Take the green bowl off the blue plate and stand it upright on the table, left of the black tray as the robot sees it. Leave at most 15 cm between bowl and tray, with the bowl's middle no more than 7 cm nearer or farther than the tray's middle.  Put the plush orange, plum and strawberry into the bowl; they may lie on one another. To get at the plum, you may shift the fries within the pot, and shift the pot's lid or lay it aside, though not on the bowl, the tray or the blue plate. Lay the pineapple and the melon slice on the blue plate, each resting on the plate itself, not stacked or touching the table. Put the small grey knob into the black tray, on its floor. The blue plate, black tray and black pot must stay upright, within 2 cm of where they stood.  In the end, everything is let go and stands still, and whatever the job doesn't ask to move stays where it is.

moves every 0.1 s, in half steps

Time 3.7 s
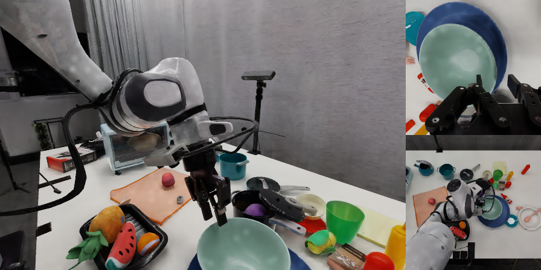C517 R501581338520594473443533575043e395455316

R515548492503500499493
R512532499
R502514501
R493500501502500501500
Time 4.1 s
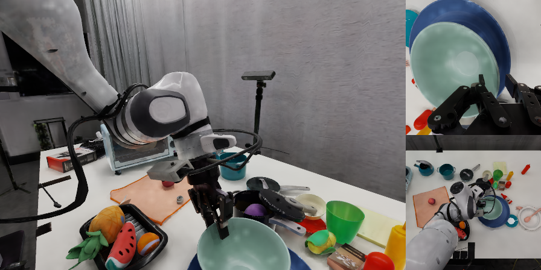C517 R502586337520594473443533575040e398458317

R493496501502500501460
R493494501502500501460
R493494501502500501462
R493494501502500501473
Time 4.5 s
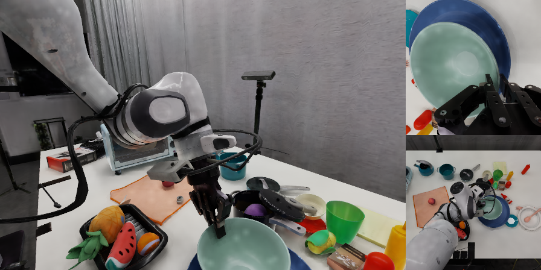C517 R502586337520594473443533575013e398458317

R493494501502500501482
R493494501502500501493
R493494501
R493494501
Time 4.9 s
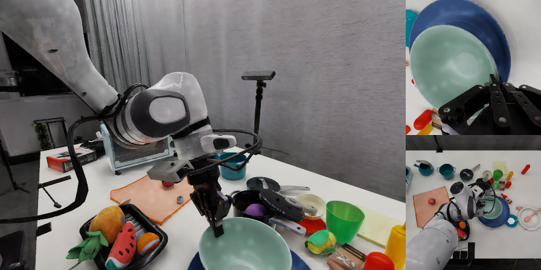C517 R502586337520594473443533575004e398458317

R493494501
R493494501
R493496501
R493498501
R493500501
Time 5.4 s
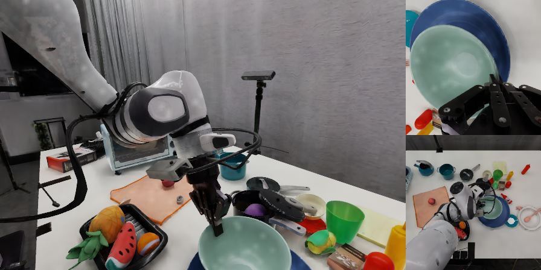C517 R501585337520594474443533575004e398457317

R488486501500500504496
R487472500501500507496
R490442502501500507496
R496418503
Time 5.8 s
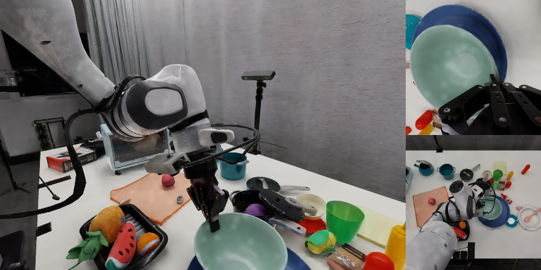C517 R500581337518595474443532576004e396456315

R506422501500498500496
R513436502500498496496
R512464499
R507488499
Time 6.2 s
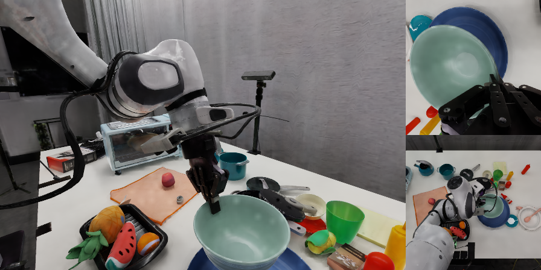C517 R500571337519595475444532576004e392452313

R505502498
R504506496
R506504496
R506504496
R506504496
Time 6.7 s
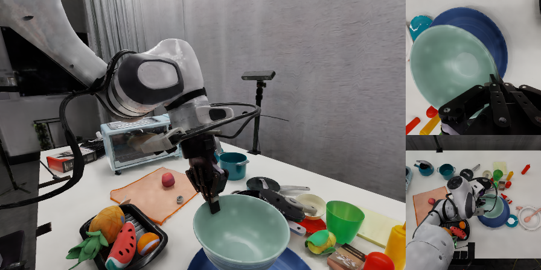C517 R500571337519595475443532576004e391452312

R507504499
R507504499
R507502499
R507502499
